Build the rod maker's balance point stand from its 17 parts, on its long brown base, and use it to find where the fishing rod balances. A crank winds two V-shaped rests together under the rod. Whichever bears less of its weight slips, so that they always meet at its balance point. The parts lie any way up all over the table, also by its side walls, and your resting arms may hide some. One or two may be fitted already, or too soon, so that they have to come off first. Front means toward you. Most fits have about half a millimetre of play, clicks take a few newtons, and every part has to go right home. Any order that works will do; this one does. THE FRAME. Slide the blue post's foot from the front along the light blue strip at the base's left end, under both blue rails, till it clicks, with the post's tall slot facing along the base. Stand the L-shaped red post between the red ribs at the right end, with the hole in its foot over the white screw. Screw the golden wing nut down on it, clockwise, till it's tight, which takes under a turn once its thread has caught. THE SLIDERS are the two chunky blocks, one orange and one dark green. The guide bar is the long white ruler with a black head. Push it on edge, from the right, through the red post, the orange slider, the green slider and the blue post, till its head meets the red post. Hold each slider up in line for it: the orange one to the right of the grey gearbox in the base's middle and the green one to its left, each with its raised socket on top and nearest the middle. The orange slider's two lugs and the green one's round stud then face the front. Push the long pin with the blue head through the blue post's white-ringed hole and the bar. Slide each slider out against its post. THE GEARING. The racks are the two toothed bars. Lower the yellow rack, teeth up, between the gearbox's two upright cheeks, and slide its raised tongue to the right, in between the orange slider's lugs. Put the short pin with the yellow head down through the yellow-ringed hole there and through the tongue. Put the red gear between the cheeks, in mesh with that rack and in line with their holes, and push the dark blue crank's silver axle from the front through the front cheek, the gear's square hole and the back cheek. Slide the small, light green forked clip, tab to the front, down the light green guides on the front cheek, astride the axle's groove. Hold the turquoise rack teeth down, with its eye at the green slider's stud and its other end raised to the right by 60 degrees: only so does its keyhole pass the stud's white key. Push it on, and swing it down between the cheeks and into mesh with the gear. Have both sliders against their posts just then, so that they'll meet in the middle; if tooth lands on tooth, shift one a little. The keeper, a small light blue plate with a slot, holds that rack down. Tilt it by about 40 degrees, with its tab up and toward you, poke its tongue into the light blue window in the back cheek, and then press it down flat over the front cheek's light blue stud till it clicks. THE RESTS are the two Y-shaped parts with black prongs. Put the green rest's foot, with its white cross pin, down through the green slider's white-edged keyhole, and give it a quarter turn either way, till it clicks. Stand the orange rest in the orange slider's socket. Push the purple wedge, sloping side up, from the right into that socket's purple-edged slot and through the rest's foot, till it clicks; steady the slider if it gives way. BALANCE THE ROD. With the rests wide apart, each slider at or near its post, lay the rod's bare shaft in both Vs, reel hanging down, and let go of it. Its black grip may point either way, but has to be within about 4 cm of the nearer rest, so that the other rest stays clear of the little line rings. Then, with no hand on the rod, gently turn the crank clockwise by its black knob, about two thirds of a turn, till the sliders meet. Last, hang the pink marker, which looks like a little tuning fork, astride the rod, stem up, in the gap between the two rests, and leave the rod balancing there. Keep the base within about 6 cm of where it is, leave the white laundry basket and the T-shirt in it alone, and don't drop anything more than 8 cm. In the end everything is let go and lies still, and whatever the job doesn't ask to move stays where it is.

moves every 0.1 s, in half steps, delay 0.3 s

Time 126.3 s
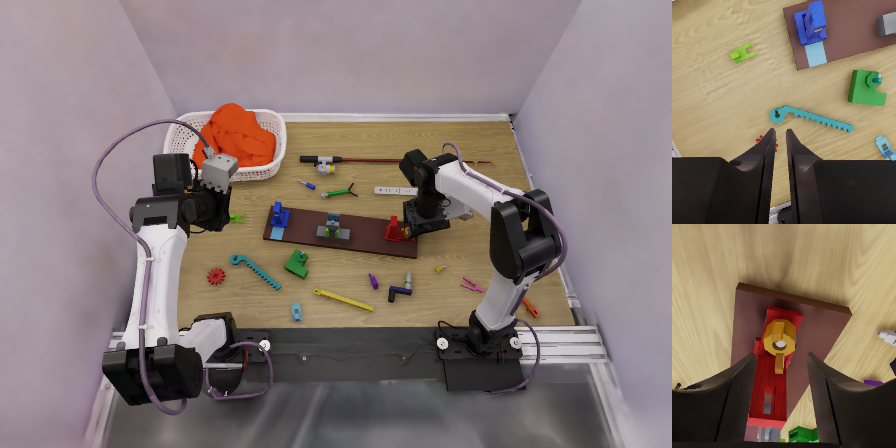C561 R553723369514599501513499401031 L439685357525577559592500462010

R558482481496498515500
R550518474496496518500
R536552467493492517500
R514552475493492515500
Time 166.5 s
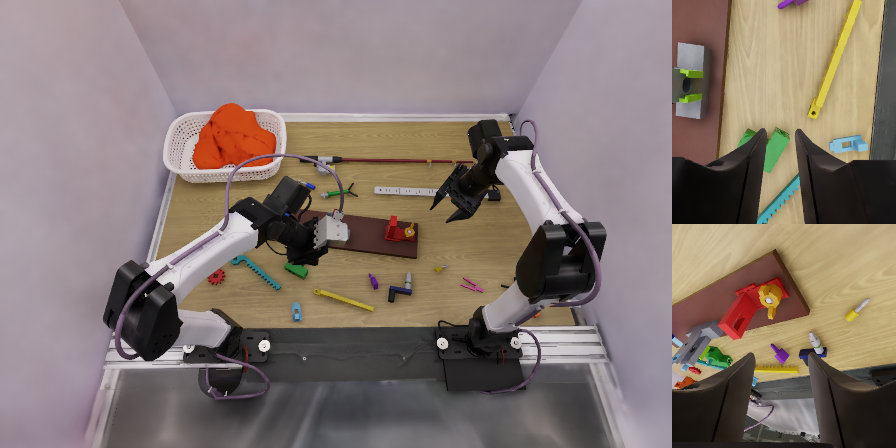C561 R567699368480597516577526442045 L492707339563577498499498400025

R527466503540440484500 L546552438497538490500
R526470501540444484500 L543550443499534491500
R527466503545440480500 L535548453499528491500
R530464504549436480500 L532544465499520491500
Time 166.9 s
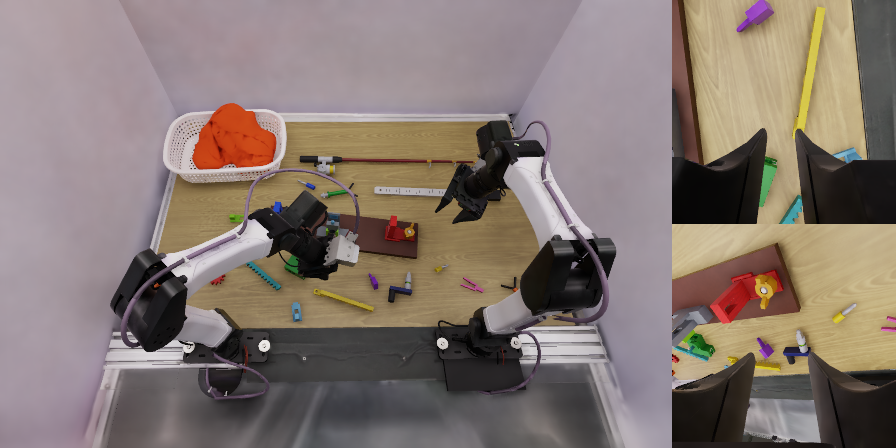C561 R570696365477595522586530458045 L500715330563576484479497402025

R531462505553432477500 L521530478499514491500
R532460507555432473500 L516518484498510494500
R530462508555432471500 L509506489498506494500
R529464509556432468500 L506504488497506495500
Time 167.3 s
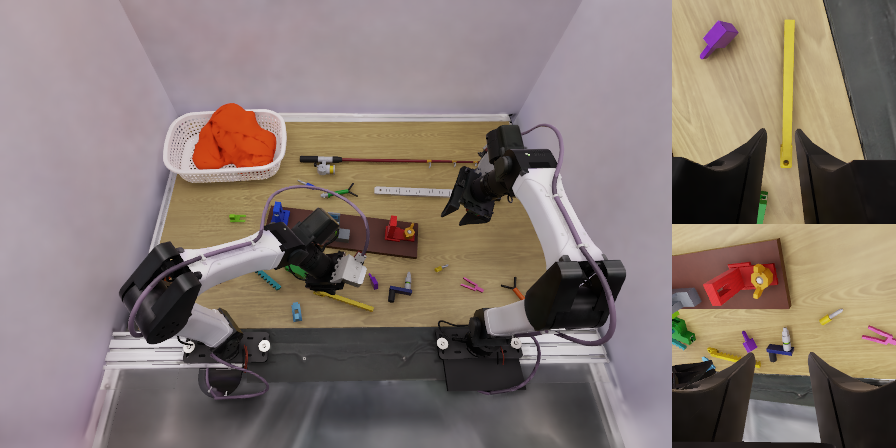C561 R572692361475592530592533477045 L504722325562576478470497405025

R529466514556432468500 L502506486495506496500
R529468516554436466500 L501506484493506497500
R525470521547444469500 L500506486494506499500
R523472523547448469500 L500504490
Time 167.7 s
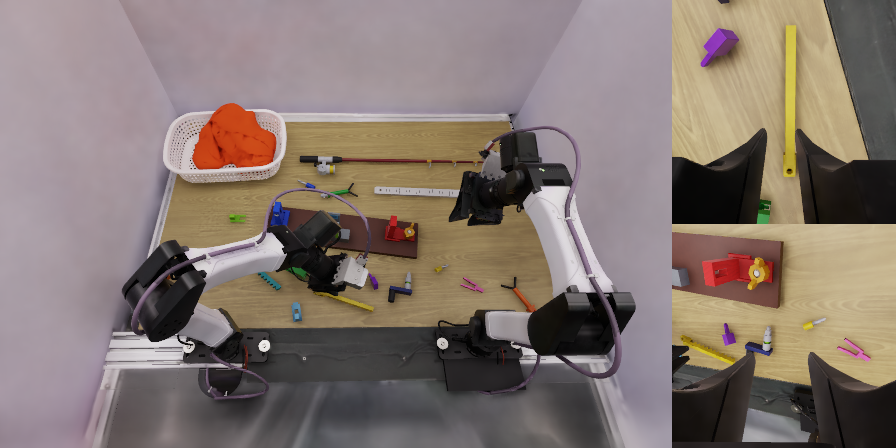C561 R575689358473587540596529502045 L505722325563575479469499405025

R522472524546450468500 L500502493
R522474521546452468500 L499502496
R521476522546452468500 L498502497
R523480525547454466500
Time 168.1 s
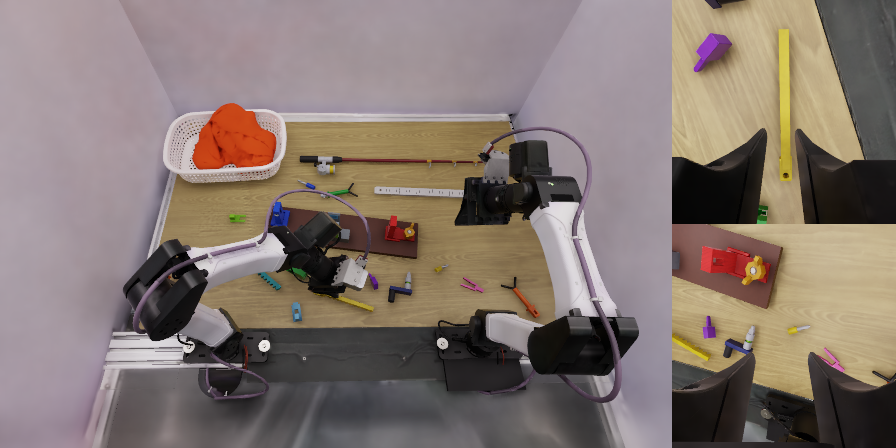C561 R577687356471584547596522519045 L505722324563573476467497406025

R520482528540462469500
R516480533533468474500
R514474537530474476500
R513476535527476479500
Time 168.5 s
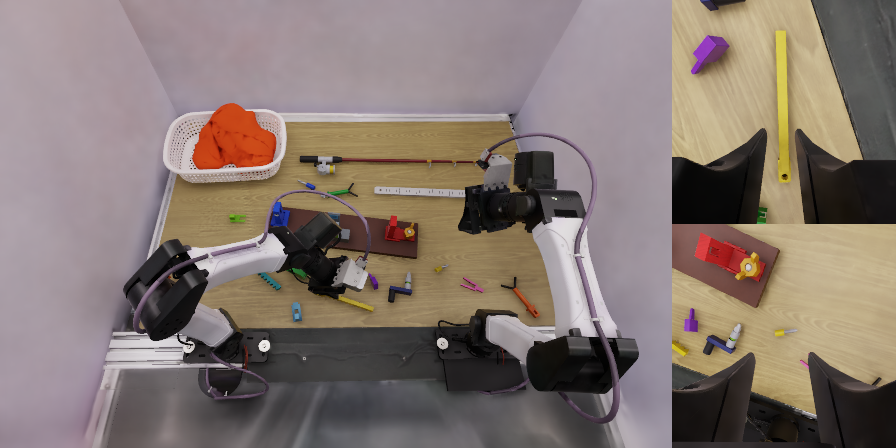C561 R578688354471580552594514532045 L505723323563573475466497406025

R512478533525478480500
R512478533525478480500
R512480531522480482500
R511484522518482484500
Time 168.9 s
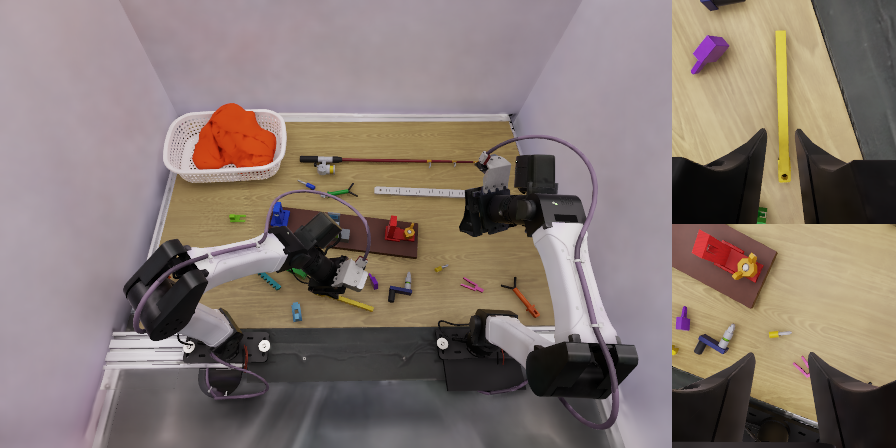C561 R579687355470579553593511535045 L505723323563573475466497406025

R510486515512486486500
R507490510509490489500
R506492505506492491500
R505494504504496495500
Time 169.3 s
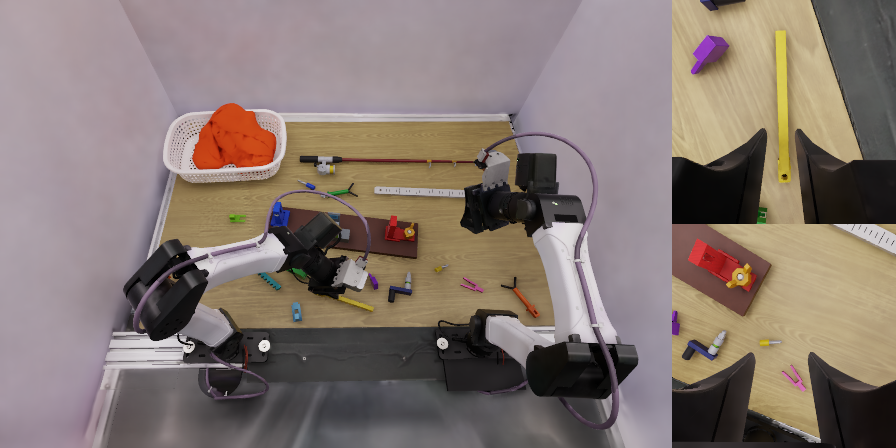C561 R579686358471576557591504541045 L505723323563573475466497406025

R504494502
hold
hold
hold
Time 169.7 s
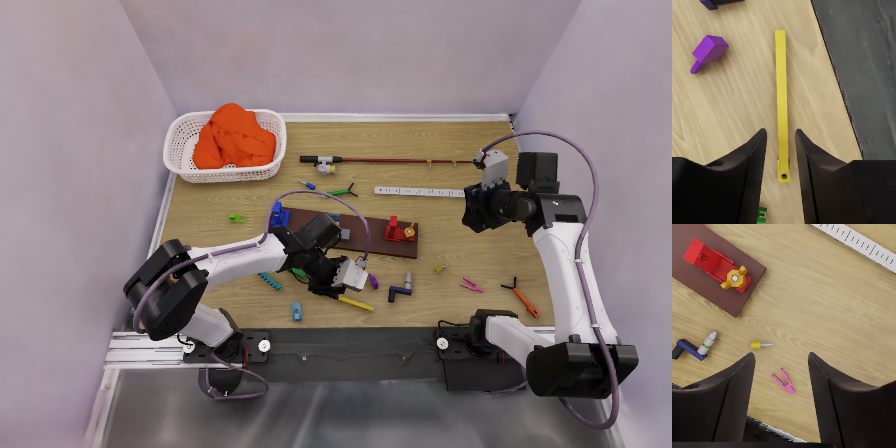C561 R580685359471576558589500545045 L505723323563573475466497406025

R500504497
R499504496
R499502496
R499502496
R499504496
R499502496
R499502496
R499502496 L504510499
R500502497 L508522497502498499500
R500502497 L512532496
R499502498 L517534500505496497500
L523524508507494495500
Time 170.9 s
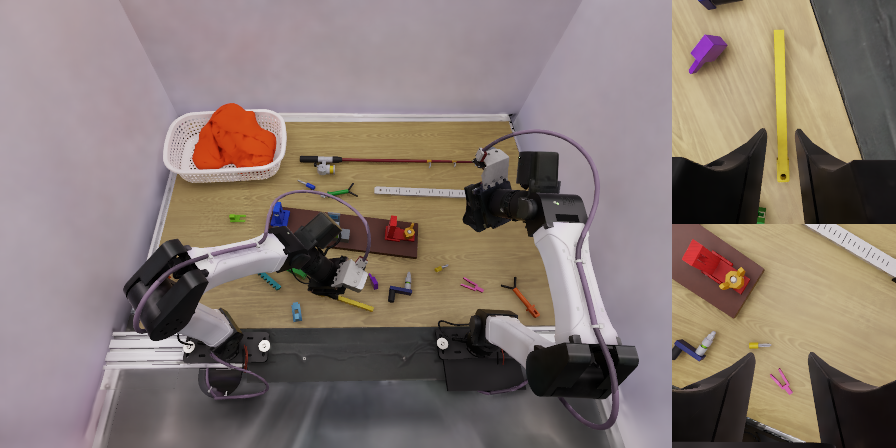C561 R580685359471575559589499545045 L505724322562574474466496406025

L525516514508492494500
L520514515507492495500
L515518511505492497500
L514512512505494497500
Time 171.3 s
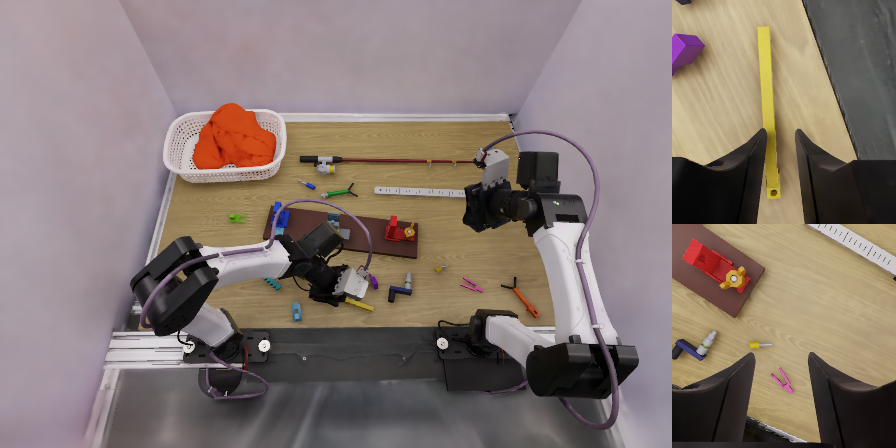C561 R580685359471576559590500544045 L506729320562574474465496407025

L516510513505494497500
L518510514505494497500
L515508514505494497500
L512504514505494497500
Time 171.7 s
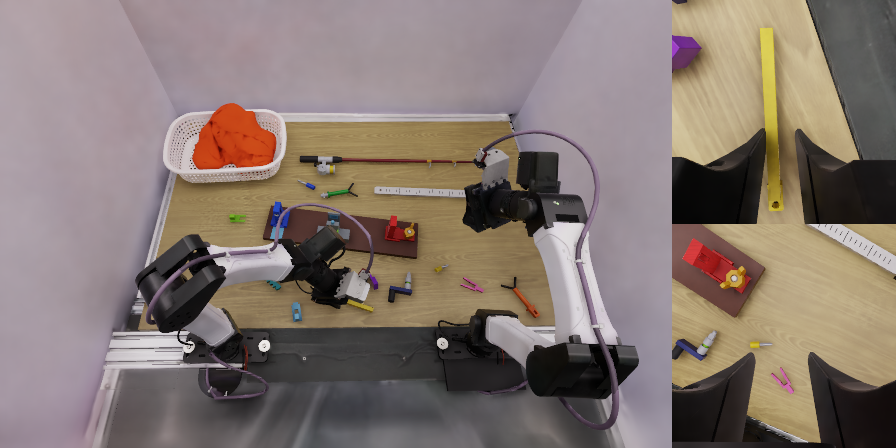C561 R580685359471576559590500544045 L507732320562574474465496406025

L511498512504494495500
L511496512504496495500
L508498511505496497500
L508496511505496497500
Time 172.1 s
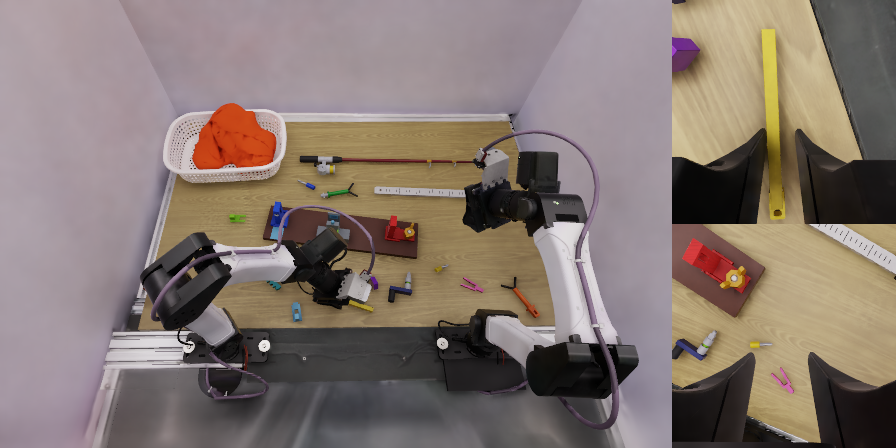C561 R580685359471576558590500544045 L507733320562574474466496406025

L507498510503496498500
L506498508
L503498505
hold
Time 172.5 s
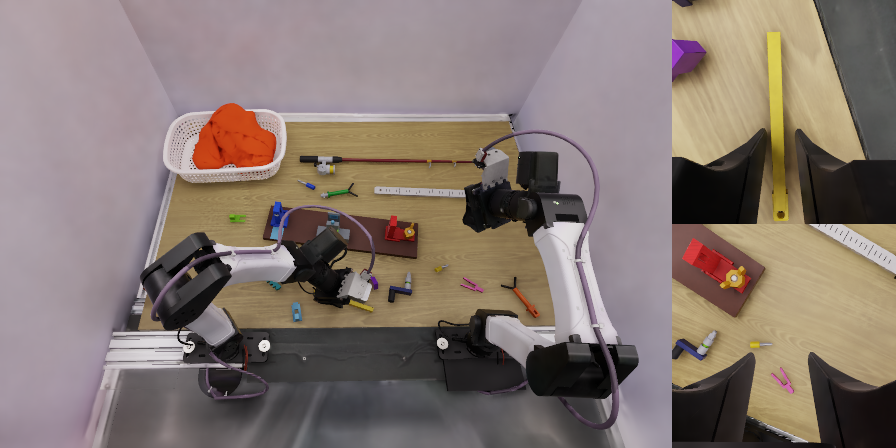C561 R580685359471576558590500544045 L508733321563574476467498406025

hold
hold
hold
L500500500500500500474
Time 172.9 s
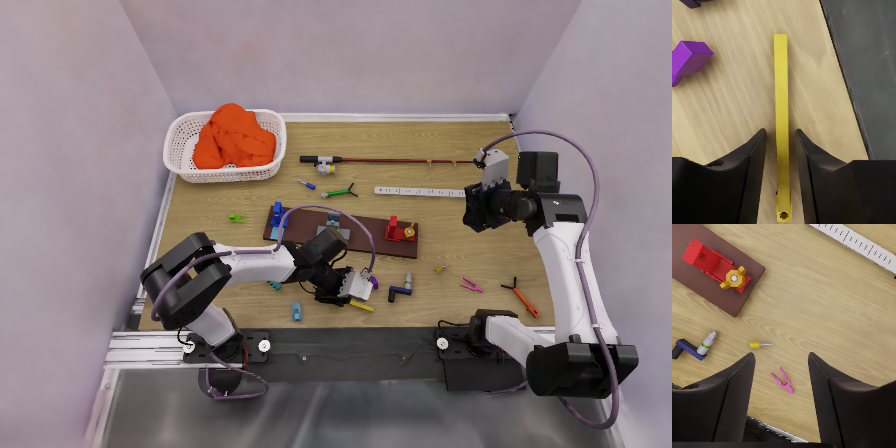C561 R580685359471576558590500544045 L509733322564574477468499405025

L500500500500500500474
L500500500500500500485
L500500500500500500491
L500500500500500500491
L500500500500500500491
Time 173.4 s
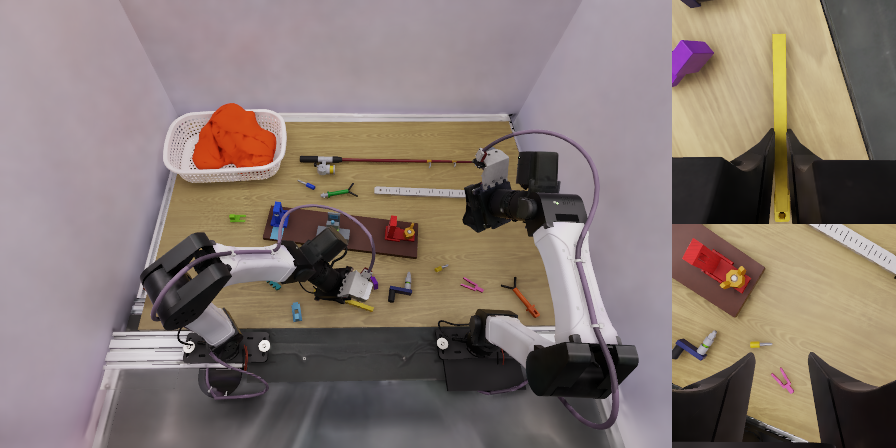C561 R580685359471576558590500544045 L509733322564574477468499405009

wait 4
L500492500
L500484500
L500476500
L500468500
L500468500
L501470502
L505472504
L506474505
L509474506
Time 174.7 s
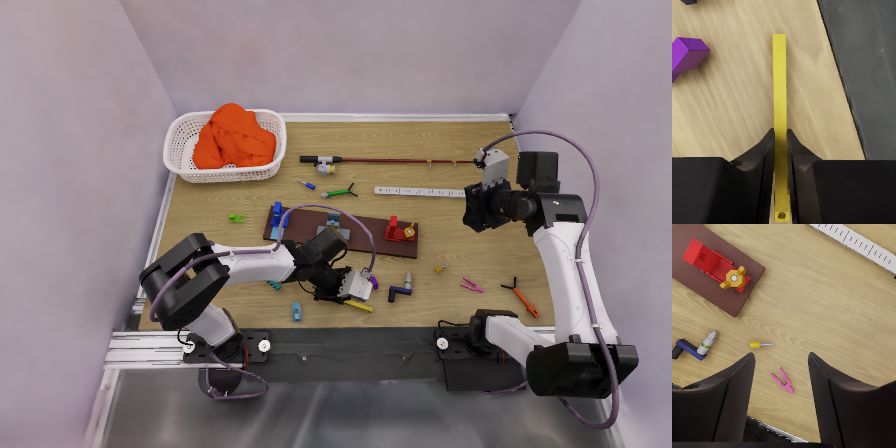C561 R580685359471576558590500544045 L508732321562574476468497405009

L509474506504500495491
L509476506504500495491
L505484504
L500496500
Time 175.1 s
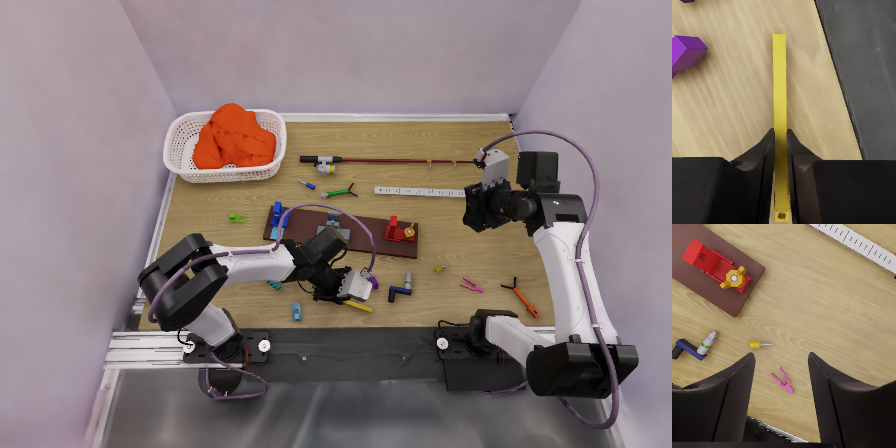C561 R580685359471576558590500544045 L508731321563574476468497405009

hold
L499504498
hold
hold
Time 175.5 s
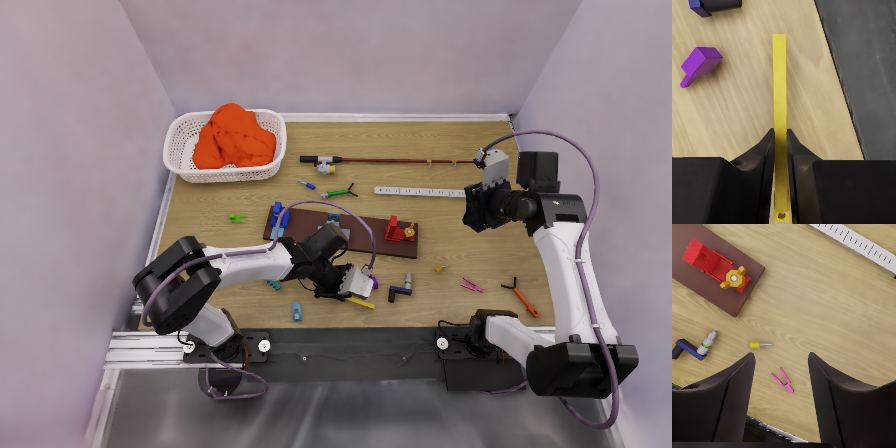C561 R580685359471576558590500544045 L509728322564574477468499405009

hold
R495486506501502504480 L502488506499496498491
R490472514502502506480 L505474514499490498491
R476456532503506518485 L510464527498478497491
R462446547504508527500 L516456540497468495491
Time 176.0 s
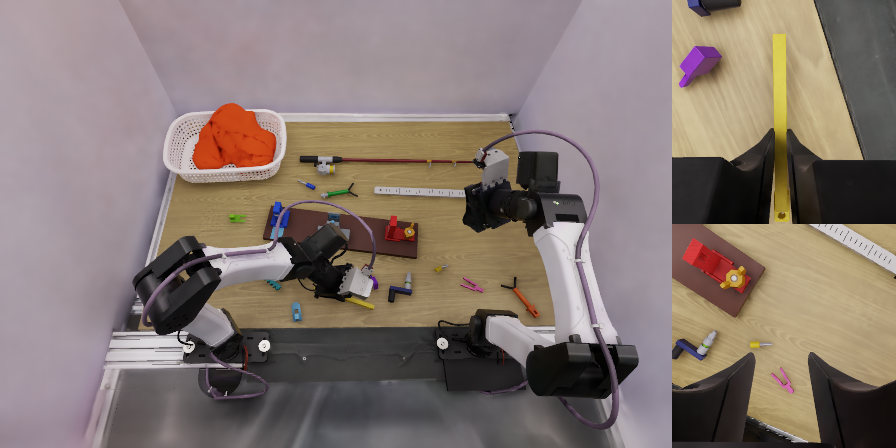C561 R580685359471576558590500544041 L509728322564574477468499405009

R455452547502508530500 L515462541497466495491
R442452553504506537500 L514468547495462493491
R436446558506504540500 L514472551495458493491
R434442562507504541500 L517472554497458490491
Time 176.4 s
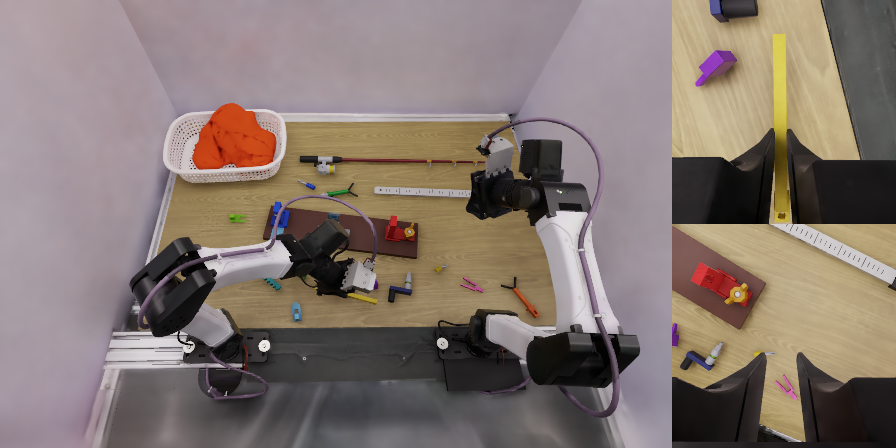C561 R578679365469574560592506539026 L511724324566573482477497403009

R429440565507504544500 L523466560500458486491
R424440566506502547500 L525462563500458483491
R425442561505502545500 L525462563502460482491
R422440560506500547500 L526460565500458480491
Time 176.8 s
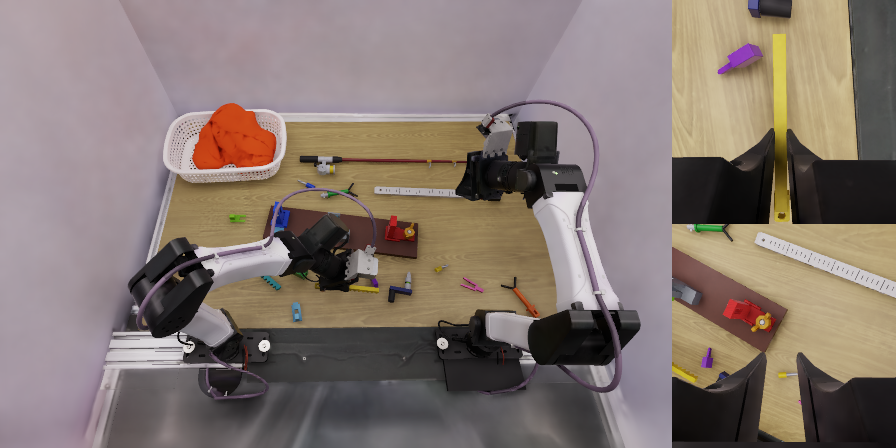C561 R571674373461568562591521535026 L511723328568573490494492400009

R420436560505500548500 L528458566499458478491
R423438555505498545500 L526458565499460478491
R421436554501496546500 L525456566500460476491
R417436552499494547500 L526456567500458476491
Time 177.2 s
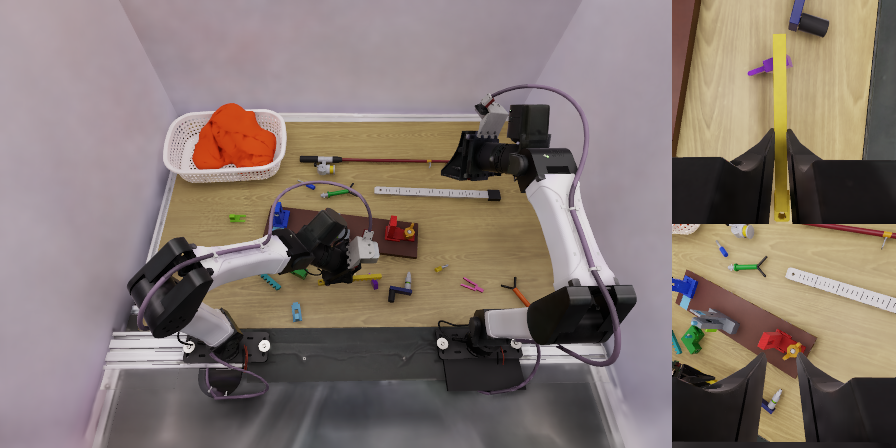C561 R562668382451560563587538531026 L513720334572570501512489401009

R422438546500494544500 L522458563501462477491
R417440542498492546500 L522458565500460476491
R413438540496490547500 L520456567500458473491
R421438537499490543500 L519458565500462473491
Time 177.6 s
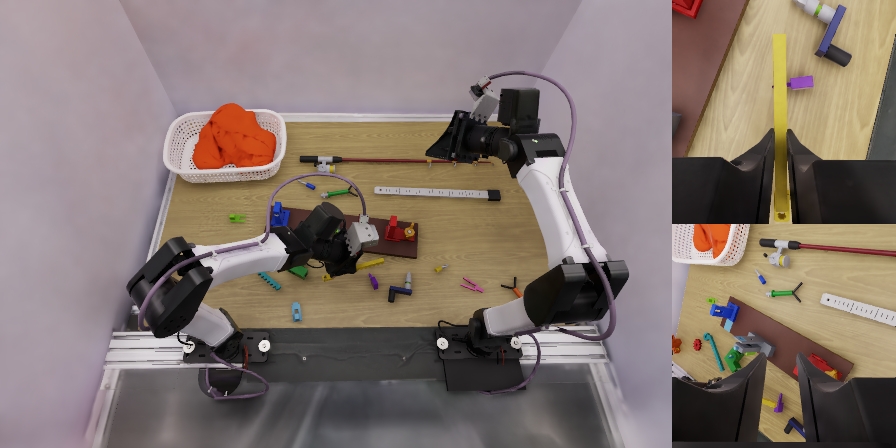C561 R553663391441551562578555529026 L516717340575565511528484405009

R415440536497488544500 L518456566499460471491
R413440533493488545500 L515458566496460471491
R421442527495488541500 L513462560499464474491
R414444524493484542500 L511462561497464472491
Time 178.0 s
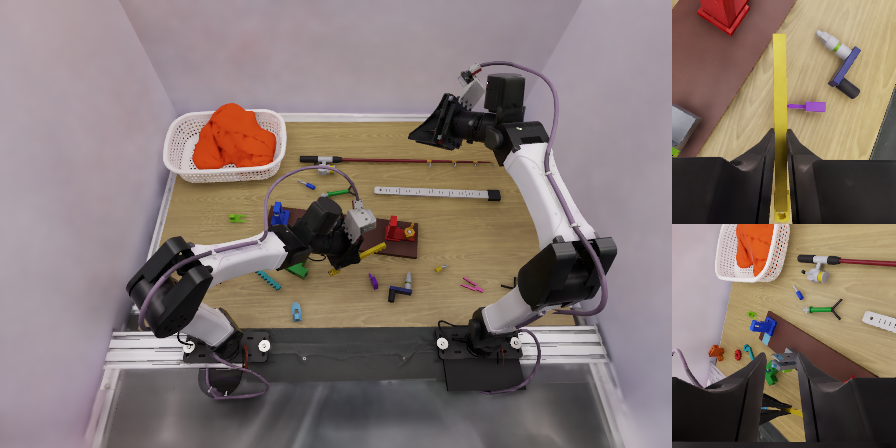C561 R543658397431542559566570526026 L518713346578559522542478412009

R409446521490482541500 L510462562496462471491
R417448518492484537500 L507464559497466472491
R408454512493482535500 L506464560496464471491
R406458506493482535500 L505464558496464471491
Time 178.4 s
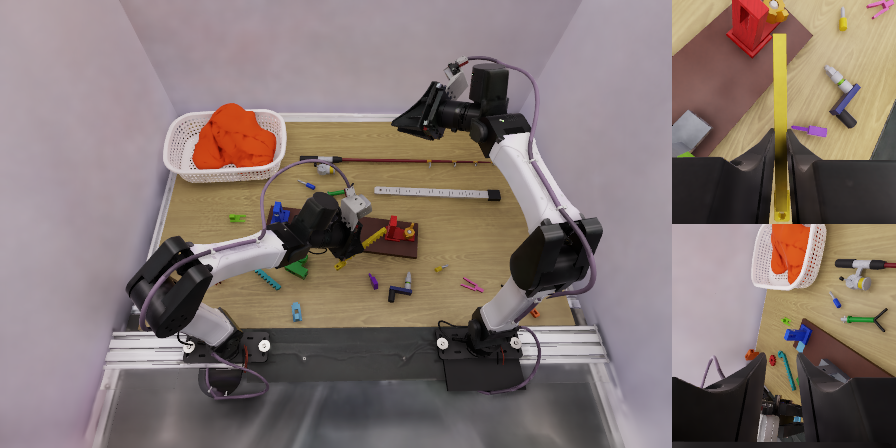C561 R532654403423533554551583523026 L520709351579552532552470420009

R413458505495484531500 L503468557497466472491
R421466502497486524500 L501466560495464469491
R433472499501490519500 L499462564493462463491
R453472496505492514500 L495456570493458459491
